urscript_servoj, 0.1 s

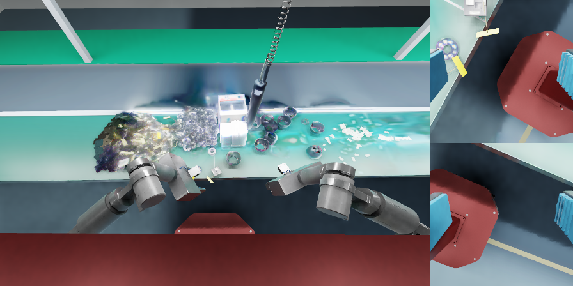R joints 119 -72 28 114 25 -100 -136, 269 -227 183, 23 10 -97, 41 -91 0, 74. L joints -88 -96 151 -111 5 92 2, 278 69 167, 20 -35 -92, -87 -50 0, 74. Torso joints 333. Base. Head 0 60. Camera 59 1 834, 50 0 -87, 0 -100 0
servoj([2.0845, -1.2653, 0.4900, 1.9905, 0.4407, -1.7403, -2.3657]) # right
rq_move(0) # right
servoj([-1.5289, -1.6805, 2.6298, -1.9397, 0.0843, 1.6023, 0.0283]) # left
rq_move(0) # left
set_torso([0.333])
set_base([0.000, 0.000, 0.0000])
set_head([0.0001, 1.0496])

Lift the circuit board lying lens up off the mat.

set_base([0.010, 0.002, 0.0000])
set_head([0.0000, 1.0480])
